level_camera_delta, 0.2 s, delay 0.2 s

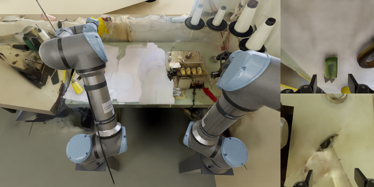R 504 877 602, 17 94 31, 98 -19 3, 71. L -401 893 698, -31 77 -56, 87 -1 -49, 54. Camera 939, -2 88 48, 100 2 0

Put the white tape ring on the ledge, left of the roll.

R523513624546514507499 L500500500500500500499
